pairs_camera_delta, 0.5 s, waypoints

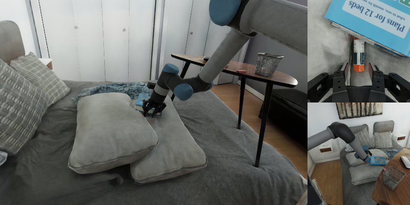R -23 66 1031, -37 79 49, 88 12 47, 41. Camera 243, 7 -90 -44

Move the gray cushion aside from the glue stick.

position x=-16 y=+35 z=+23 rotation rx=+0.0 ry=+0.1 rz=+0.0 grip=-1
